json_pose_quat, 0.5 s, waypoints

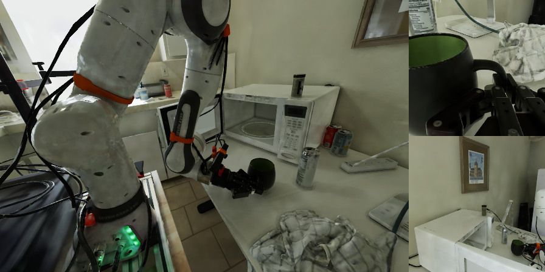R 411 -82 60, 69 -69 -21, -71 -70 -4, 12. Camera 96 -384 469, 35 84 -42, 90 -42 -9
{"arm": {"position": [0.411, -0.082, 0.060], "rotation": [0.229, 0.712, -0.314, 0.585], "gripper": 0.012}}

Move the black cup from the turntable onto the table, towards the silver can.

{"arm": {"position": [0.415, -0.082, 0.054], "rotation": [0.227, 0.714, -0.306, 0.587], "gripper": 0.000}}
